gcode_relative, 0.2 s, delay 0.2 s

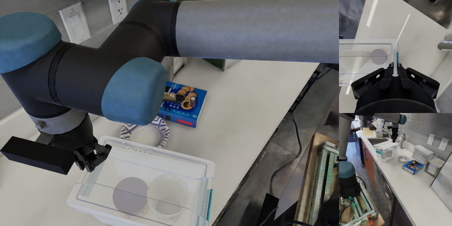R 501 441 182, 3 3 -100, 85 53 4, 11. Camera 223 471 607, 46 -44 -77, -69 -72 0

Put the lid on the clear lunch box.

G91 G1 X0.3 Y0.7 Z-6.2 A0.0 B0.0 C0.0 S0.0
